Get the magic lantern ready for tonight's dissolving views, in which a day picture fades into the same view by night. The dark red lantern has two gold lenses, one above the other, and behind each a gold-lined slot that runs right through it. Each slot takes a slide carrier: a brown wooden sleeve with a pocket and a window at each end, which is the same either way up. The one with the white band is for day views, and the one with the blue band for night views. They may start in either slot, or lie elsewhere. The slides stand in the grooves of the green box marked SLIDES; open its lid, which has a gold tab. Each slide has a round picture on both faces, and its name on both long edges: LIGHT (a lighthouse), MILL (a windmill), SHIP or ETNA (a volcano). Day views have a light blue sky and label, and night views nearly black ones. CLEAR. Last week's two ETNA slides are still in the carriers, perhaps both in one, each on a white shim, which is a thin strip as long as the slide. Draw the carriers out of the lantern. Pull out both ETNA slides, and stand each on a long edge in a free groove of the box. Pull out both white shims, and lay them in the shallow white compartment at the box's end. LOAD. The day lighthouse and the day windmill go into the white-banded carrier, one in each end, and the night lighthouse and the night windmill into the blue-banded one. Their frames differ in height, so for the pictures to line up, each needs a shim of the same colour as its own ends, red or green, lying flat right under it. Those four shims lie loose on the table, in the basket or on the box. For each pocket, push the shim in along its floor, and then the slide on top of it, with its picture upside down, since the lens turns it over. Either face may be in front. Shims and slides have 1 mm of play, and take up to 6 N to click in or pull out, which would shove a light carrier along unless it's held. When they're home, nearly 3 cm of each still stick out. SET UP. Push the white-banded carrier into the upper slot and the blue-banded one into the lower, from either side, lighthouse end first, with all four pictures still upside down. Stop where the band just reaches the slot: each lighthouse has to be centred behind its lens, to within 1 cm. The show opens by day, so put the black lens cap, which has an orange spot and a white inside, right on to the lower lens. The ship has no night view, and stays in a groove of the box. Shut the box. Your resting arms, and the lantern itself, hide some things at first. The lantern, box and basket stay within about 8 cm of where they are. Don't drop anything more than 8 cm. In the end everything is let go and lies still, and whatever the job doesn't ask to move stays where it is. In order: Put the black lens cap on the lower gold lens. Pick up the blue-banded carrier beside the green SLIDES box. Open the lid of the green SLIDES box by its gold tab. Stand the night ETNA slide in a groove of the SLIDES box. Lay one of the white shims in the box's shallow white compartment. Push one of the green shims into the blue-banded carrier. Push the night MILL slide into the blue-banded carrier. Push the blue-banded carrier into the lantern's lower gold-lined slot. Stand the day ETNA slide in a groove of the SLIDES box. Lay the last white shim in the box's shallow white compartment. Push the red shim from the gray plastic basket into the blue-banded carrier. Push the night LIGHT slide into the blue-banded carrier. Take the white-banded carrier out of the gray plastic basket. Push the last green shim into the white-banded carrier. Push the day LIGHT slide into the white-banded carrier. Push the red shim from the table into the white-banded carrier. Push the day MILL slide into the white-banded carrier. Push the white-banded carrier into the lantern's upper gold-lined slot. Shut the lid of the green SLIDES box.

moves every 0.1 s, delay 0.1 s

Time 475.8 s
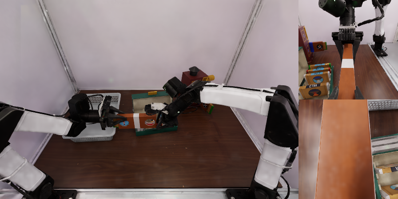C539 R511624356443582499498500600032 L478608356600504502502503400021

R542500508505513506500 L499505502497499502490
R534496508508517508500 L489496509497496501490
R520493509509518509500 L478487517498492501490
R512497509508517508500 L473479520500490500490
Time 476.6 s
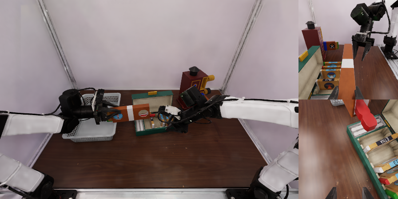C539 R523628358438574525529493595032 L470604362598504519519502402021

R509497515512529513500 L487521511498480500490
R510497516513530513500 L491507509501486499490
R511498517513530513500 L495495506504492499490
R513497517513531513500 L496493502505496498490
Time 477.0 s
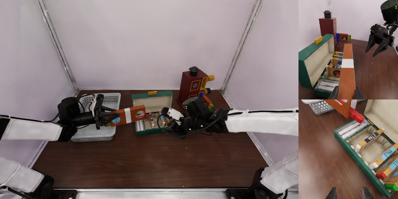C539 R523631359439565545551489585032 L467611366593508535535498406021

R514496517513531514500 L497495499504498499490
R516494517513532514500 L498497498503499499490
R517495516513532514500 L499499498
R518498516513532514500 L499499498
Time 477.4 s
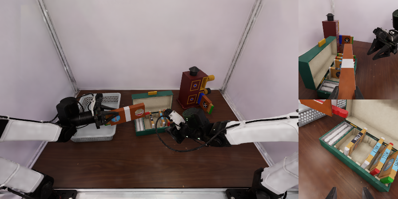C539 R524631361446553565571488569032 L466610366593506536536500407021

R520504516512532513500
R522507515511533512500
R524505514511533512500
R524502513512533512500
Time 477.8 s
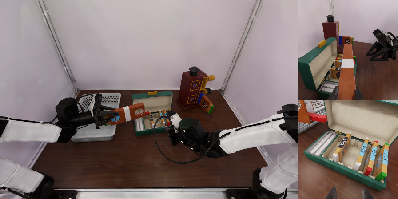C539 R525634363459542581587491549032 L466610366593505536536501407021

R522502514512531513500
R520503515512530514500
R519504518509524510500
R516502520507517507500
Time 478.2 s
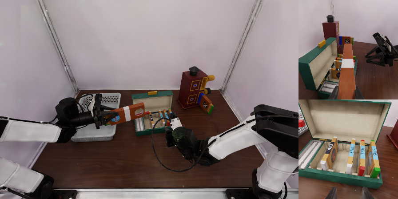C539 R527638366475532592596496527032 L466610366593505536536501407021

R513496520506512504500
R512496518505509502500
R513500517503508500500
R514503515502507498500
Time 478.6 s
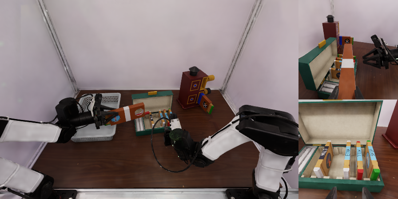C539 R526639369478528594597501523032 L466610366593505536536501407021

R513503514502506497500
R513504513501505496500
R512504513501505496500
R511502511501504496500
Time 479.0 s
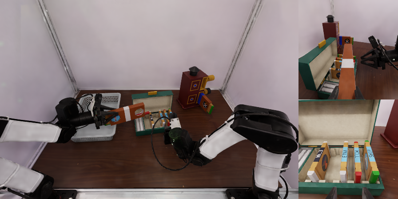C539 R527640371480528594598501520032 L466610366593505536536501407021

R510501508501504496500
R510501506501503496500
R510501505501503496500
R511501505501503496500
R511501505501503496500
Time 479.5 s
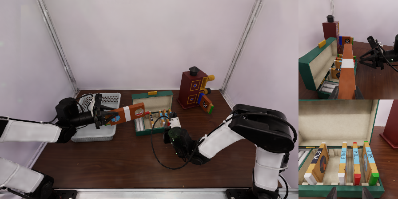C539 R527640372481527594598500520032 L466610366593505536536501407021

R510501505501503497500
R508501503501503497500
R506501501
R505502499
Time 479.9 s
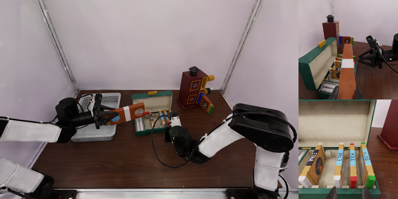C539 R529640374483527595598498518032 L466610366593505536536501407021

R504502499
R503502499
R502502499
R502503499
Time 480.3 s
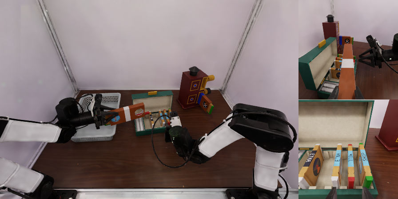C539 R529640374484526595599497517032 L466610366593505536536500407021

R501503499
R501503499
hold
hold
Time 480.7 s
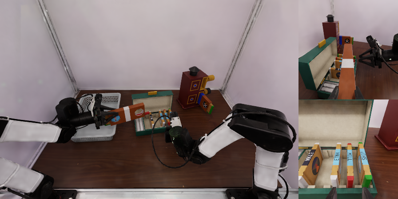C539 R530640374485527595599497517032 L466610366593506536536500407021

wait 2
R497502506500499501500
R495505513500498502500
R494508518500498502495
R491506519500498502495
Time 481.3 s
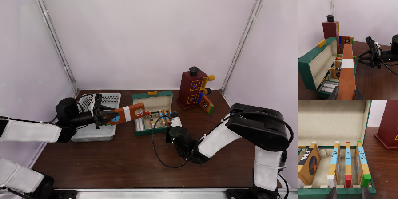C539 R531644376487528595599496515031 L466610366593506536536500407021

R487500517501497503500
R484493512502496504500
R486493511502496504500
R488495510501497503500
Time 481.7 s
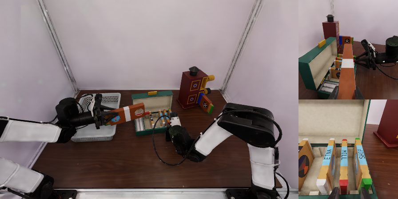C539 R531646379487528595599495515028 L466610366593506536536500407021

R489496512501497503500
R489497512501498503500
R489497512501498503500
R489497511501498502500
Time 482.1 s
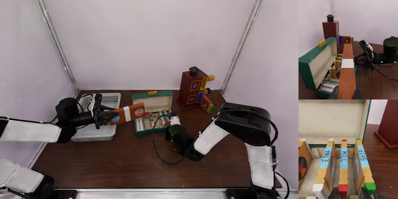C539 R531647381487528595599496514028 L466610366593506536536500407021

R490495509501498502500
R491493507501497502500
R491493505501497502500
R491493505501497503500
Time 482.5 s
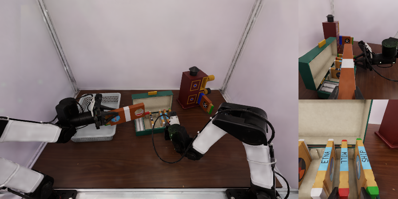C539 R531648382487528595599495515028 L466610366593506536536500407021

R491493505501498503500
R491493505501498503500
R492494504501498502500
R494496502
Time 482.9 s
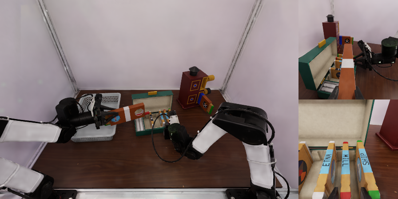C539 R529646383486527595599497515028 L466610366593506536536500407021

R497499501
hold
hold
R499500500500500500473
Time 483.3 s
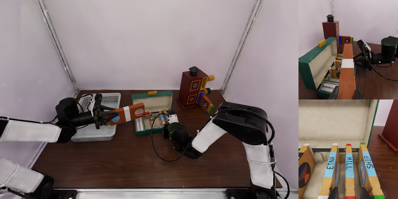C539 R528646383485527595599497517028 L466610366593506536536500407021

R500500500500500500473
R500500500500500500487
R500500500500500500490
R500500500500500500490
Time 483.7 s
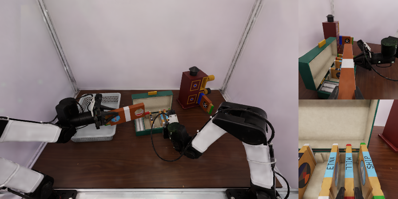C539 R528646384485527595599497517012 L466610366593506536536500407021

R500500500500500500490
R500497499502500501490
R500495498504500501490
R500495498504500501490
R501495498503500501490
R502495498
R502495498
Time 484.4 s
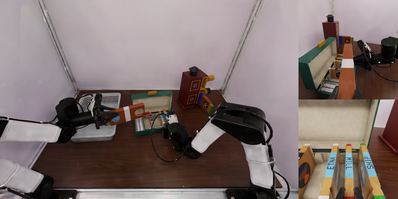C539 R528646384485526595598496517012 L466610366593506536536500407021

R502495497
R502495498
R503493498
R503492498500501500490
R503490498
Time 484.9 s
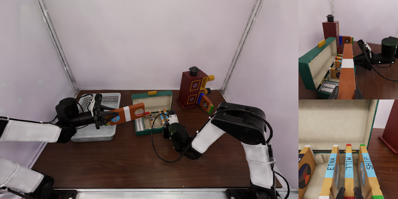C539 R528646384484525596598497517012 L466610366593506536536500407021

R503488498
R503487499
R503487499
R503487498
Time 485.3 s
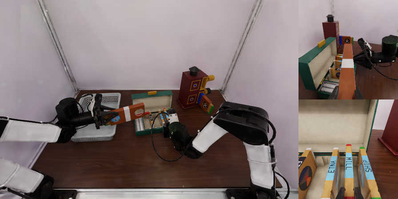C539 R528643384484524596598497517012 L466610366593506536536500407021

R503489498
R502488499
R502488499
R502489499
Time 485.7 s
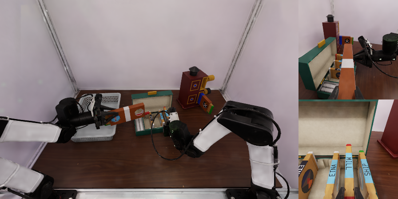C539 R528641384484524596598497517012 L466610366593506536536500407021

R502487499500501499490
R501485499
R501485500500501500490
R501486500
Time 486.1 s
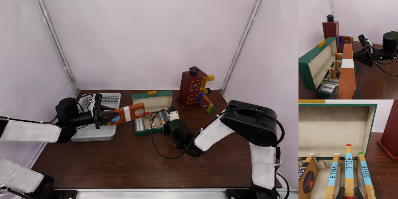C539 R528639383484524596598498517012 L466610366593506536536500407021

R501488500
R501491500
R501493500
R501493500
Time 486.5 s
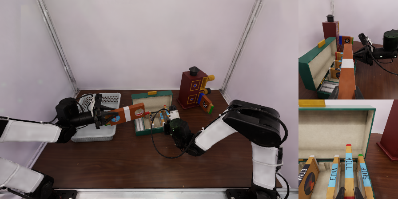C539 R529638383484524596598498517012 L466610366593506536536500407021

R501492500
R500492500
R500494500
R500497501
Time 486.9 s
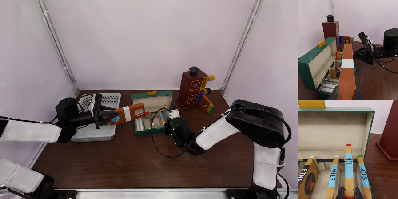C539 R529636383484524596598497517012 L466610366593506536536500407021

hold
hold
hold
hold
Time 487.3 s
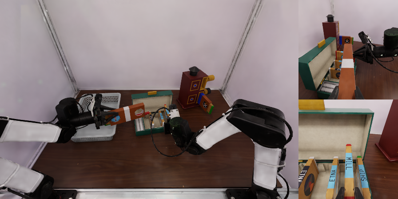C539 R529636383485525596599497516012 L466610366593506536536500407021

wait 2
R497486497499498499490 L497497507499506504490
R496471494497495496490 L493495514499513508490
R496472494497495496490 L494494513499513508490
R494466487500491500490 L494495514500514509490
R493473480500486501490 L496506506497517510490
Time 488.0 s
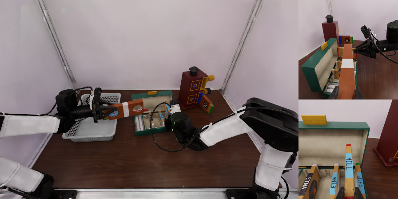C539 R529624383484523596599499517012 L464605371595510531531505405021

R493479472500482499490 L495510506494519511490
R495490476499484498490 L495508504495515508490
R495494479500480498490 L493507503494518509490
R493501481500475497490 L491507503493522511490
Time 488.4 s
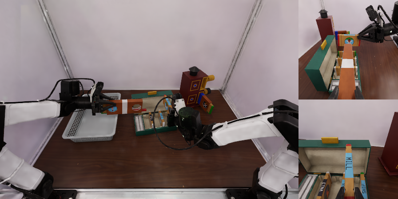C539 R528613378472518594596503528012 L463605375596520520519506402021

R495506483500471496490 L493505502494519508490
R495500487502469499490 L493507493494514504490
R494497491503468501490 L496509481492511500490
R491499490504466501490 L499505480492508497490
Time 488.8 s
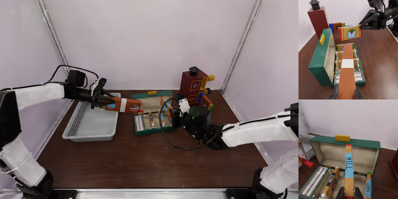C539 R529613376453519586588502548012 L461607379594531509508507401021

R489502489504464501490 L500499486494507495490
R488502487504463501490 L500496490495506494490
R489502486505462502490 L501495492495505494490
R488503485505462502490 L501494494496504494490
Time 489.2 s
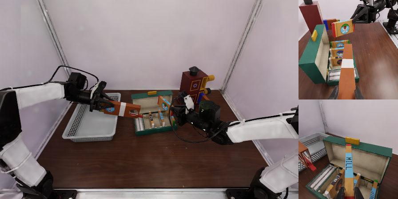C539 R529612377432516571573503569012 L461608376595532506505504400021

R488506485504462502490 L501494496497503495490
R488508485504462501490 L501494497498502496490
R488503486504462503490 L501495499499501497490
R489496487506462504490 L500498500
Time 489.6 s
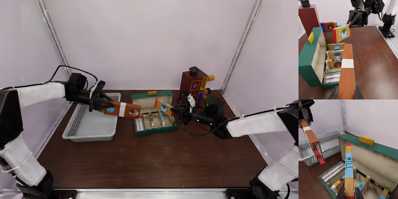C539 R529614377415515550551504586012 L461607375596528503502502400021

R491496486506462504490
R494498485506462504490
R494501487505464503490
R494504490505466503490
